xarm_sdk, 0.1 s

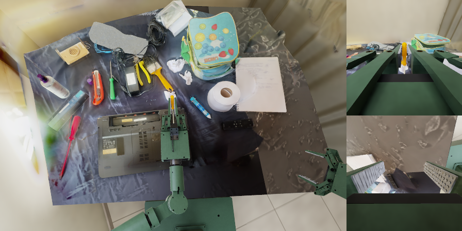R 420 -365 121, 38 14 -92, -91 25 -33, 85. L 661 106 144, 99 1 -14, 1 -100 6, 11. Camera 424 139 785, 28 -5 -96, -4 -100 4
right.set_servo_cartesian([420.4, -365.2, 120.8, -159.9, 13.0, -100.9])
right.set_gripper_position(850)
left.set_servo_cartesian([661.0, 105.6, 143.8, 158.2, -81.4, 22.4])
left.set_gripper_position(109)

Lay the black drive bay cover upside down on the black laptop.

right.set_servo_cartesian([447.9, -324.1, 112.1, -162.2, 20.2, -105.6])
left.set_gripper_position(53)
